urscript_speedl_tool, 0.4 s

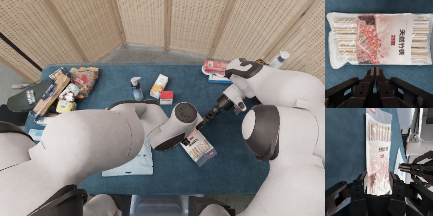R 202 829 263, -70 47 -54, -36 -88 -30, 40. L 66 813 180, 0 100 0, 60 0 -80, 1. Camera 888, -1 93 37, 100 1 0

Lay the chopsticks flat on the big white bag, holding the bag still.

speedl(in_tool([-0.004, -0.007, 0.002, -0.02, -0.02, 0.02]), a=5) # right
rq_move(135) # right
speedl(in_tool([0.005, 0.005, 0.006, 0.00, 0.00, 0.00]), a=5) # left
rq_move(255) # left
